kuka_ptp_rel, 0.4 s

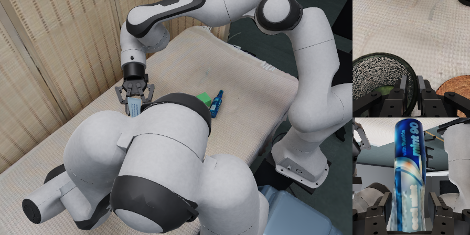R joints -25 51 58 -91 25 95 20, 469 125 271, -70 64 -31, -67 -74 0, 40. L joints 13 15 11 -137 -64 121 101, 471 297 101, 22 -70 -68, -96 -29 0, 10. Camera 24 422 986, 38 -42 -83, -74 -67 1

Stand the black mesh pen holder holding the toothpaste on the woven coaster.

R: GRIP(0.4)
L: PTP_REL {A1 -0.22, A2 -8.06, A3 1.04, A4 -3.50, A5 4.10, A6 -1.56, A7 -4.84}
L: GRIP(0.2)
